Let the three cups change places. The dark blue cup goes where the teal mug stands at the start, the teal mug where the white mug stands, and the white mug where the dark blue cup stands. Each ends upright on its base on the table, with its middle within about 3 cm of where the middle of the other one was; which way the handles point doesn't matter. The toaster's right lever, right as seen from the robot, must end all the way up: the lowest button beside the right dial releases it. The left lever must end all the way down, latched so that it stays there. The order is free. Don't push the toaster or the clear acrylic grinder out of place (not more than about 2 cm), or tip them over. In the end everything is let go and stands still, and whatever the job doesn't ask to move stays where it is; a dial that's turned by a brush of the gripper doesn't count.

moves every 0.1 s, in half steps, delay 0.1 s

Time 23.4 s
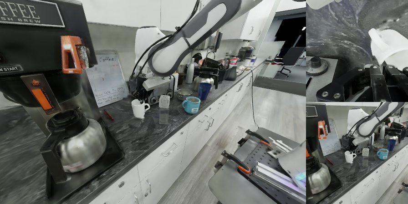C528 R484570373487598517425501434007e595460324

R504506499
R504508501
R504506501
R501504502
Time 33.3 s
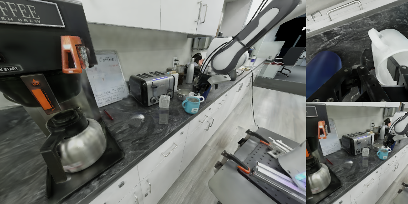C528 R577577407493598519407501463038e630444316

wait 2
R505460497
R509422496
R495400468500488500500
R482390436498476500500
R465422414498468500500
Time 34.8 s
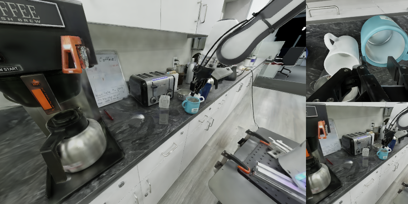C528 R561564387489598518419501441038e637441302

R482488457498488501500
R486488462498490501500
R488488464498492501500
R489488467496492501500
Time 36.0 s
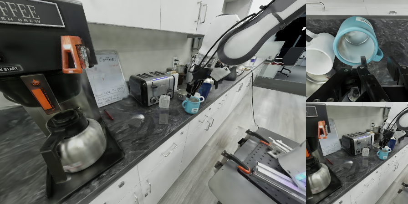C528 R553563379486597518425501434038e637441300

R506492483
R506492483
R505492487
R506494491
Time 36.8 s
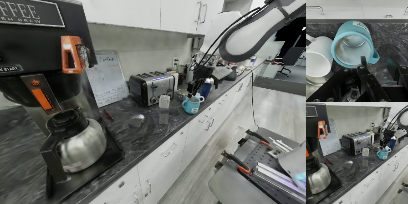C528 R553561376486598516425500434038e639441298

R501502504
hold
hold
hold
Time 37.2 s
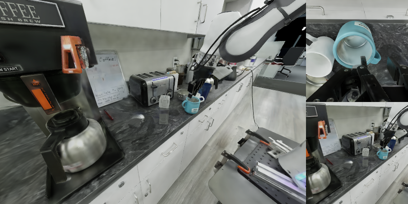C528 R554561376487598516425500434038e638441298

hold
R493528504
R490556506
R490574508
R490584508
R489580510
R489572510
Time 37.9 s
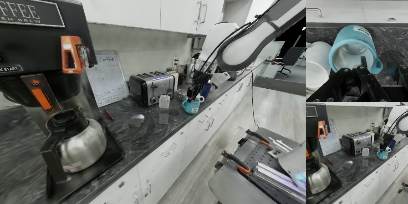C528 R554570376487598515425500434038e634441302

R490550508502500500489
R492532508502500500489
R492516508504500501465
R492508508504500501473
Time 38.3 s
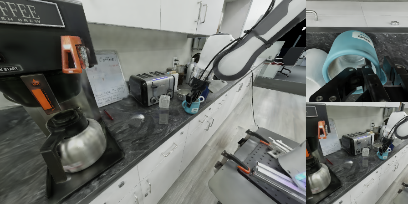C528 R553577376487598514425499434026e630442307

R492504508504500501476
R494504509504500501486
R494506507502500500493
R495506505502502500492
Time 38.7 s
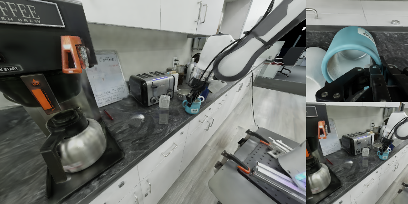C528 R553577377487598515426500433008e630442307

R497506503502502500492
R497506503
R498506501
R500506500
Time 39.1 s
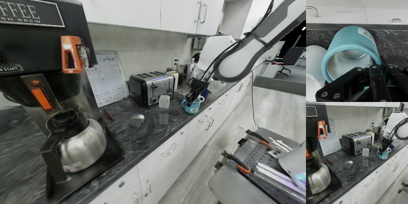C528 R553577377486598516426501433008e629442307

R500506500
R500474500
R500442500
R500442500
R502446499
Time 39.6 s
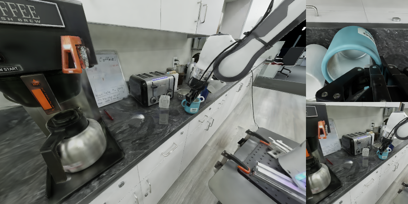C528 R552576378486598516425501433008e630442307

R506458493
R508470492
R506478491
R504486493
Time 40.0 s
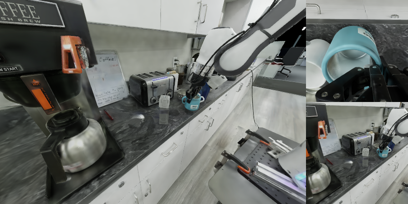C528 R552571378487598517425501434008e632442304

R501494494
R501502496
R499506496
R499506498
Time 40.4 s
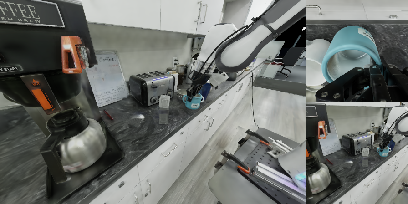C528 R553569378487598516425501434008e634441303

R499506498
R499506498
R498504500
R498504500
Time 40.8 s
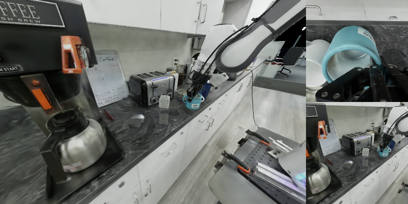C528 R553569377487598516425501433008e634441303

hold
hold
R497502503
R497502503
R497500503
R497500503
R497500503
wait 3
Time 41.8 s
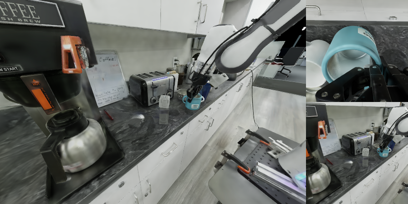C528 R553570377487598516425501433008e633441303

hold
R475474502
R452448505
R424418507
R408398505
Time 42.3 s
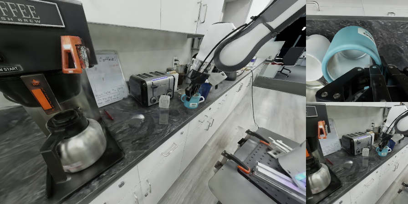C528 R549567378485597517426500433008e633441303

R401388503
R399388503497504497492
R396392504497506495492
R394398506497506495492
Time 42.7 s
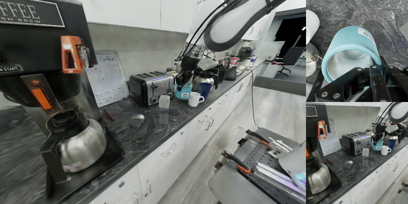C528 R534550378484597517427499432008e632441303

R386410506497506495492
R380420504497506493492
R385442501499506494492
R391460501500506492492
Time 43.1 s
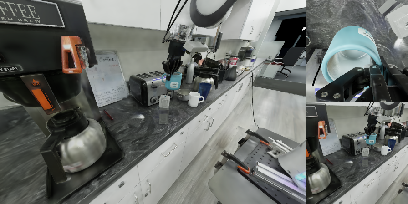C528 R518536377483597515427498432008e627443306

R400472499500506492492
R402484497500506492492
R402488495501506494492
R403492493501506494492
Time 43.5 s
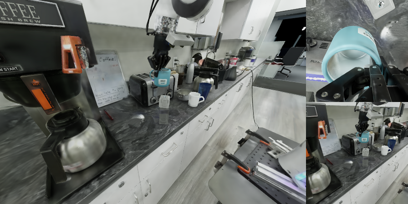C528 R503531375483597515427498432008e618445311

R404506488501506494492
R407518486501506494492
R411526487501508494492
R429546487501508494492
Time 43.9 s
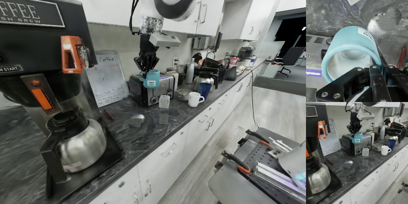C528 R489533371483598514427497431008e609450316

R445562489501508494492
R459574490503506495492
R467580490503506497492
R471584491505506497492
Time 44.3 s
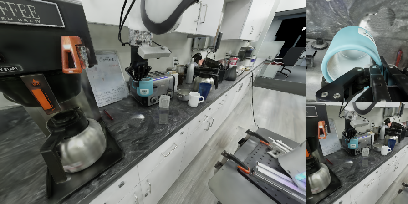C528 R481543367485598513427498432008e601455319

R476584490504506499492
R480586489504506499492
R484588488504506499492
R488584489506506499492
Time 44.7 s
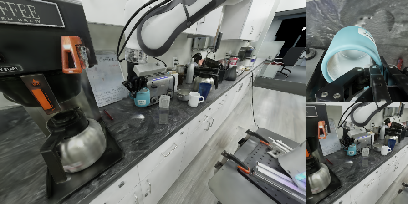C528 R477557364486598513427498432008e596459322

R493560494506506499492
R495550497506506499492
R496540499506506499492
R498534501506506499492
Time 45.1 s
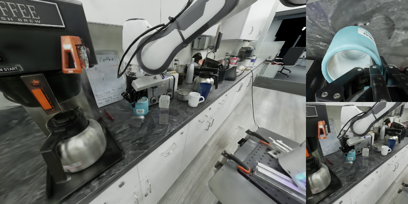C528 R474568361486598513427498432008e592463323

R500532502506506499492
R500528502504504499492
R501520504504504499492
R503516507506504499492
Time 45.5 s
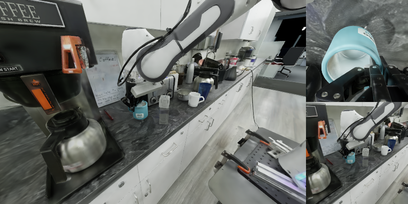C528 R474573360486598513427498432008e590465323

R504514509506506499492
R504514509506506499492
R504516507506506499492
R504514509506504499492
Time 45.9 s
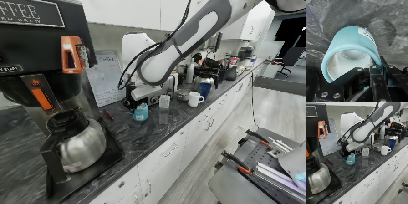C528 R473576360486598513427499432008e589466324

R504508509504504499492
R506504510504506499492
R506504510504506499492
R506504510504506499492
R506504508504504499492
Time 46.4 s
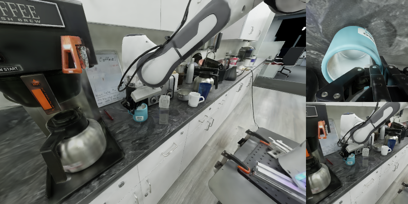C528 R473577360486598514427499432008e588466324

R506504508
R505504505
R503502503
R504502501
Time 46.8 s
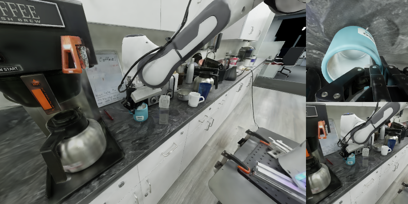C528 R473577361486598515425500433008e588467324

R504502501
R504502501
R504502501
R504502501
R504502501500500500530
R504502501500500500530
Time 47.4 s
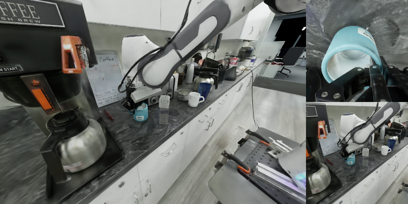C528 R473577361486598515425500433009e588467324

R504502501500500500529
R499496498500500502519
R495492495500500502509
R495492495
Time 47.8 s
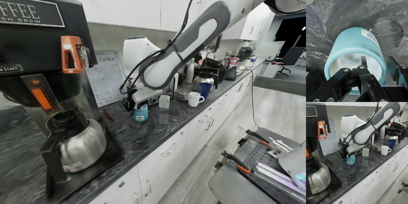C528 R474578361487598516425501434038e588467324

R497492495
R497492495
R499494498
R499496498
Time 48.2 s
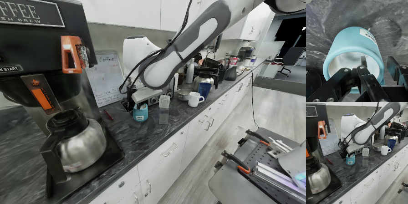C528 R474578361486598516425500433038e588466324

hold
hold
R501468496
R503436497
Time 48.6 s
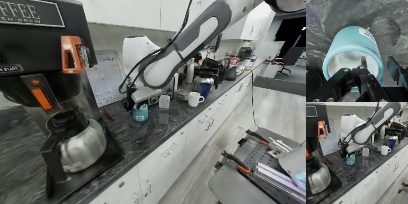C528 R474577361486598516425500433038e589466323

R506398501
R513372505
R532374528502500500500
R552388551503498503500
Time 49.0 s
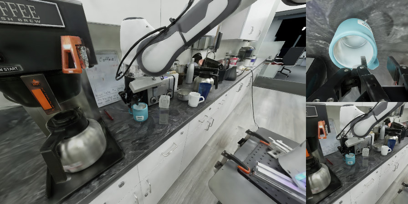C528 R473564361485597518424500435038e592462321

R566426569505498505462
R577460576505498505462
R574484569507496506465
R568492568507496506476
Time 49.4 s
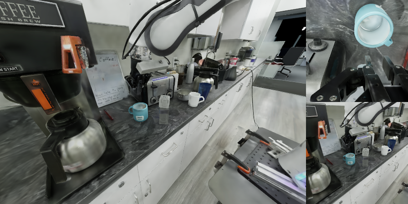C528 R481550372482596522423500436019e600455320

R566494567508496508486
R564490567508494508500
R564488567508494508500
R561488562509494506500
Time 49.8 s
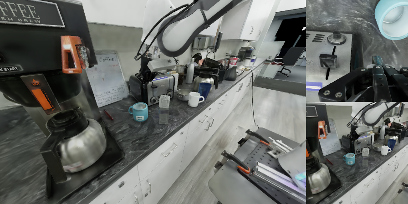C528 R489549382479594526422500437000e606452320

R555488554509496506500
R545490544507496506500
R534494531505494503500
R528496527505494503500
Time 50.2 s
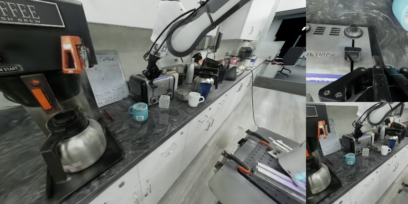C528 R496547391476592530422500438000e610450319

R525496524503494503500
R523498524504494501500
R522498522504494501500
R520498521504494501500
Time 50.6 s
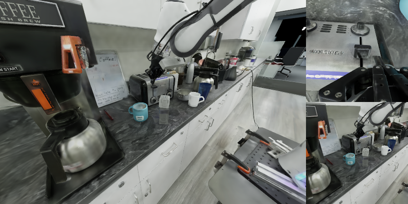C528 R498546394475592531422500438000e612449319

R518498521504494501500
R520496521504494501500
R516498518504494501500
R513498513502494500500
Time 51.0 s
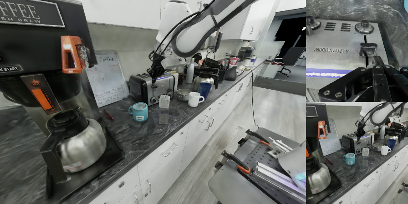C528 R500546396474591532422500438000e613449319

R510500509502494500500
R509500506502494500500
R507500506502494500500
R507500506502494500500
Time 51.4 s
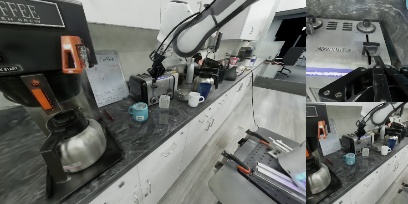C528 R501546396474591533422500438000e613449319

R507500506
R505500503
hold
hold
